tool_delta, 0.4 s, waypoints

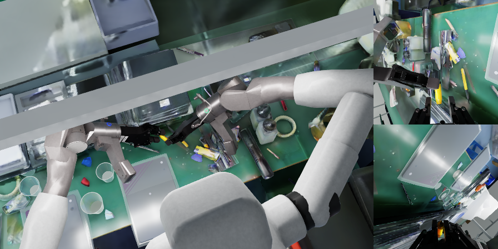R -51 1166 462, -71 65 -27, -27 -60 -75, 10. L -84 1159 474, 79 58 19, -52 81 -28, 29. Camera 1329, 0 92 40, 100 0 0

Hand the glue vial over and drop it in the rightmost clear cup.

R500500500500500500490 L501500507500501500499
